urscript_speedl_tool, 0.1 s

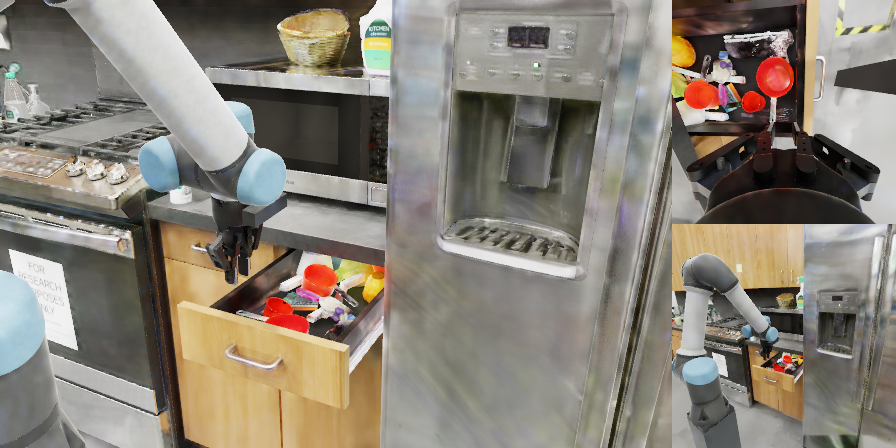R -176 474 966, -3 99 12, -49 9 -87, 28. Camera 496, 0 37 93, 100 0 0

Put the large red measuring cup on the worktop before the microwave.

speedl(in_tool([-0.009, -0.013, 0.027, -0.03, -0.01, 0.04]), a=5)
rq_move(170)
